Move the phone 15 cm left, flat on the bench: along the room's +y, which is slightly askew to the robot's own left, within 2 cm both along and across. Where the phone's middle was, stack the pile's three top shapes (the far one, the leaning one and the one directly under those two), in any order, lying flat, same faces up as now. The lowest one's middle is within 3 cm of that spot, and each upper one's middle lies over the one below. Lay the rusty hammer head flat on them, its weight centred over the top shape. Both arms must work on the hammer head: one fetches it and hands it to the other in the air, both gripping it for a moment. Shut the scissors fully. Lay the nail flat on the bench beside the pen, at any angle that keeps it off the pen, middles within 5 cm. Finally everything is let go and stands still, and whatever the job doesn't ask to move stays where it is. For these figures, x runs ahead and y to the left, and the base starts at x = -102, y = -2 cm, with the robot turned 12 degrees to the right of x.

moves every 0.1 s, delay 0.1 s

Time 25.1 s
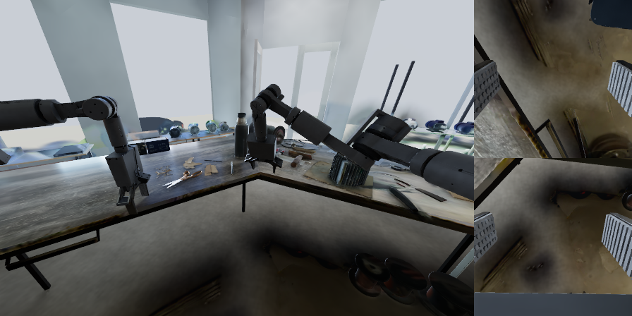C524 R533583407518586547593500464081e581536342 L419593360501600501510501400082e355517326 E500524

B517494495
B518494495
B518494495
B518494495
B517494496
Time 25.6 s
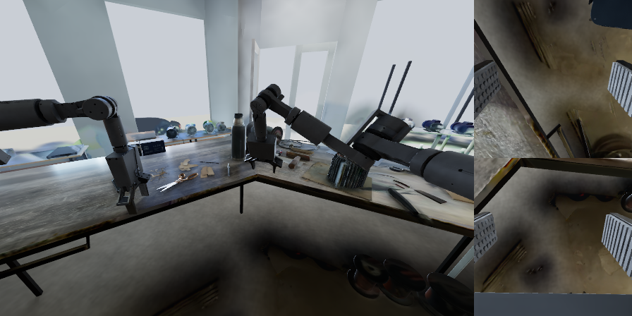C524 R531589409518586547593500464081e579542344 L418599363501600501510501401082e354523328 E500524

B517494495
B517494495
B517494495
B517494495
B517494495
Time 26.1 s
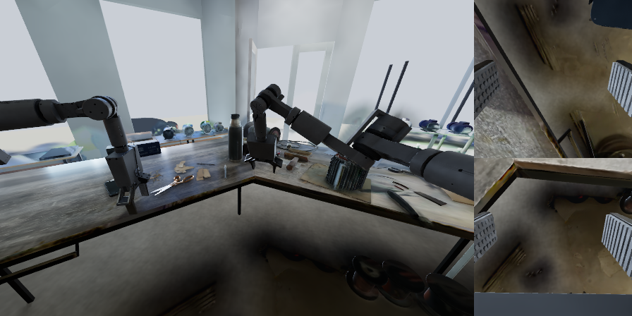C524 R528584408518586547593500464081e576537343 L414594361501600501510501400082e350518327 E500524

B517494495
B518494495
B518494496
B518494496
B517494495
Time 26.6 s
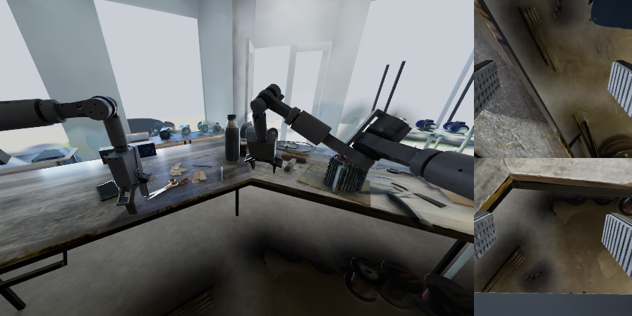C524 R530585408518586547593500464081e578538343 L417595362501600501510501401082e353519327 E500524

B517494495
B517494495
B517494495
B517494495
B517494495
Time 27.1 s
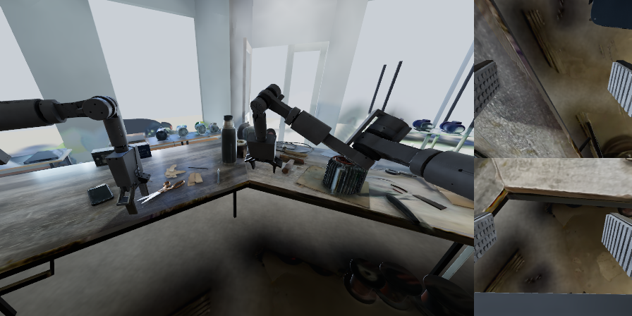C524 R531584406518586547593500463081e578537341 L417594361501600501509501400082e352518327 E500524

B517494495
B518494495
B518494495
B518494496
B517494496
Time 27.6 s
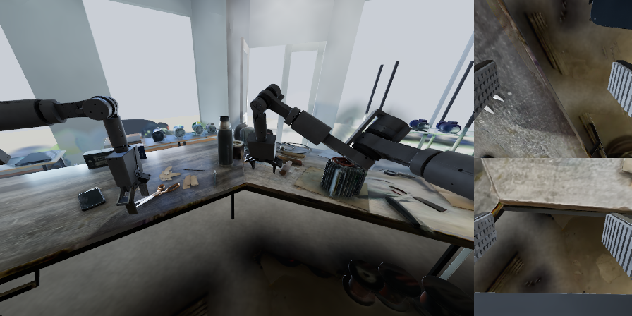C524 R529590405518586547593500464081e577543340 L416600359501600501510501400082e351524325 E500524

B517494495
B517494495
B517494495
B517494495
B513495497
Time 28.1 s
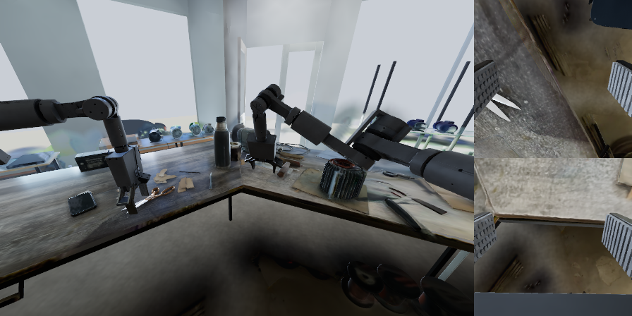C525 R533585407517586547594500466081e582538343 L421595359501600501512501401082e357519322 E500524

B508497498
hold
hold
hold
hold
E644555
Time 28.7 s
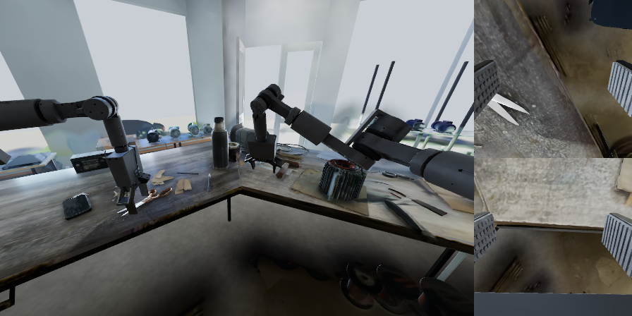C524 R528586406517586547594500466081e577539342 L415596357501600501512501401082e352520322 E503526

E644555
E602523
E532502
hold
hold
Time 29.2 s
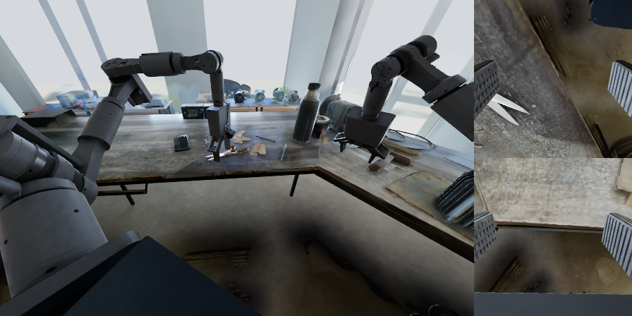C535 R607584371538586533565500424081e618537291 L485594384501600501461501408082e412518385 E529535

hold
L499502505499495500500e500499500
L495509520498481501500e497498499
L488516539498465501500e493497498
L480521553499456501500e490497498
L473521557500454501500e489498498
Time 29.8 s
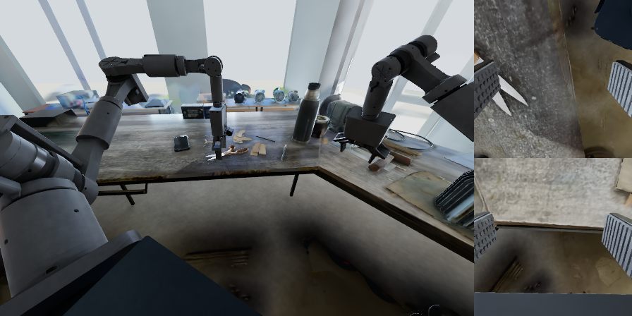C535 R607584371538586533565500424081e618537291 L482599396500600498496498400082e410518384 E529535

L472518551501460501500e491498498
L479512534501475501500e495499499
L490505514501491501500e498500500
L498501502
L500500500
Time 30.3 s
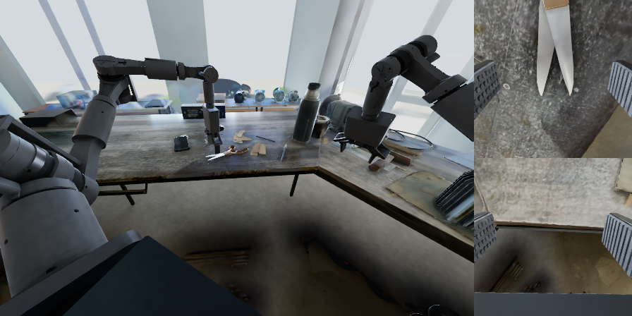C535 R607584371538586533565500424081e618537291 L472605413500600500543500410082e407517384 E529535

hold
hold
L501504500500499500471
L502507501500499500471
L501508501500499500478
L500507501
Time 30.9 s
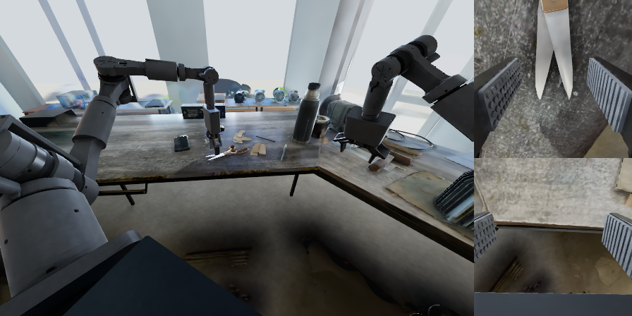C535 R607584371538586533565500424081e618537291 L473607414500600500544500410050e407518384 E529535

L500507501499499500507
L500506500
L500506500
L500505500
L500505501
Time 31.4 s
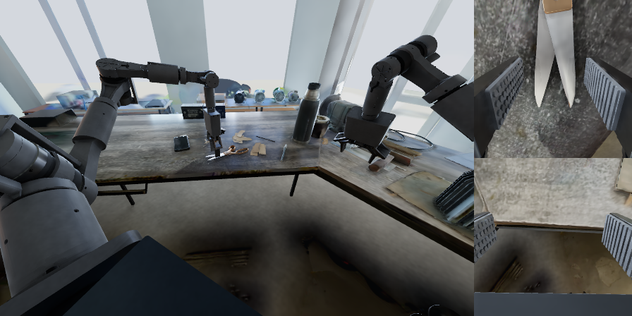C535 R607584371538586533565500424081e618537291 L473610414500600499545499411051e407519384 E529535

L501505501
L500503500
L500503500
L500504500
L500505500
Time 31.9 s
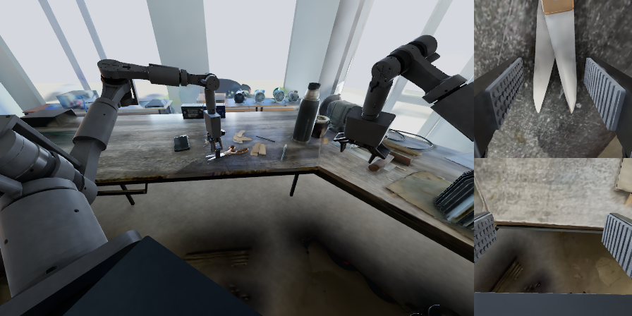C535 R607584371538586533565500424081e618537291 L473612414500600499545499411051e408520384 E529535

L500505500
L500505500
L499504500
L499504500
L500503501
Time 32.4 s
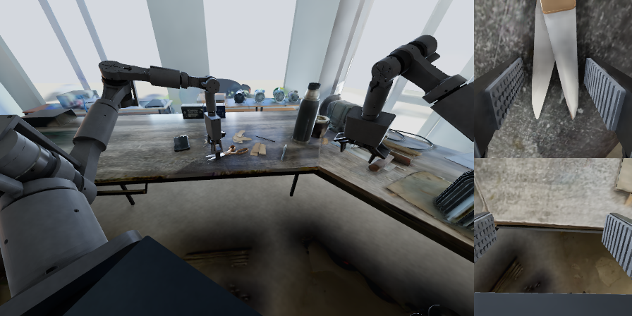C535 R607584371538586533565500424081e618537291 L473614414500600499545499411051e408520385 E529535

hold
hold
hold
hold
L500500500500500500460
L500500500500500500460
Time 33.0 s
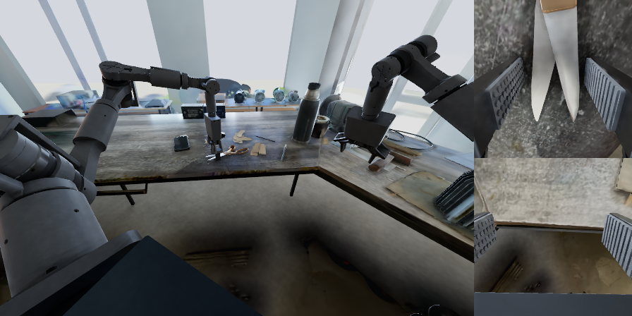C535 R607584371538586533565500424081e618537291 L473615414500600499545499411046e408521385 E529535

L500500500500500500470
L500500500500500500490
L500500500500500500493
L500500500500500500493
L500500500500500500493
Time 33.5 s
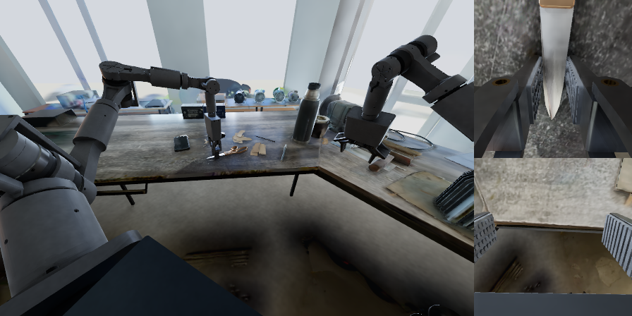C535 R607584371538586533565500424081e618537291 L473615414500600499545499411019e408521385 E529535

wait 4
L500500500500500500540
L500499500500499500540
L500498500500500500540
L500498500500500500536
L500493500500500500523
